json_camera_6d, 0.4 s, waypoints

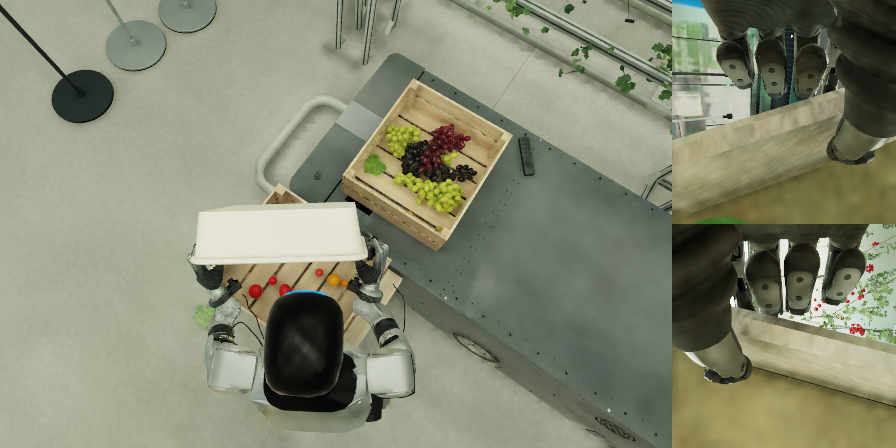R 54 34 1038, -64 -70 -31, 77 -60 -23, 24, tips -21 74 140, -21 114 144, -20 81 88, -31 83 81, -48 89 76. L -286 45 1036, 45 -85 -28, -89 -42 -16, 19, tips 8 77 140, 6 110 140, 11 85 89, 24 88 82, 39 94 78. Camera 1418, 1 -29 -96
{"right": {"position": [0.054, 0.034, 1.038], "rotation": [0.021, 0.384, -0.923, 0.768, -0.598, -0.232], "gripper": 0.024, "thumb": [-0.021, 0.074, 0.140], "index": [-0.021, 0.114, 0.144], "middle": [-0.020, 0.081, 0.088], "ring": [-0.031, 0.083, 0.081], "little": [-0.048, 0.089, 0.076]}, "left": {"position": [-0.286, 0.045, 1.036], "rotation": [-0.016, -0.323, 0.946, -0.891, -0.425, -0.160], "gripper": 0.019, "thumb": [0.008, 0.077, 0.140], "index": [0.006, 0.110, 0.140], "middle": [0.011, 0.085, 0.089], "ring": [0.024, 0.088, 0.082], "little": [0.039, 0.094, 0.078]}}

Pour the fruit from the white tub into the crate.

{"right": {"position": [0.057, 0.039, 1.041], "rotation": [0.007, 0.379, -0.925, 0.767, -0.596, -0.238], "gripper": 0.000, "thumb": [-0.021, 0.073, 0.140], "index": [-0.021, 0.114, 0.144], "middle": [-0.020, 0.081, 0.088], "ring": [-0.031, 0.083, 0.081], "little": [-0.048, 0.089, 0.076]}, "left": {"position": [-0.283, 0.046, 1.034], "rotation": [-0.003, -0.334, 0.942, -0.892, -0.426, -0.154], "gripper": 0.000, "thumb": [0.008, 0.077, 0.140], "index": [0.006, 0.110, 0.140], "middle": [0.011, 0.085, 0.089], "ring": [0.024, 0.088, 0.082], "little": [0.039, 0.094, 0.078]}}
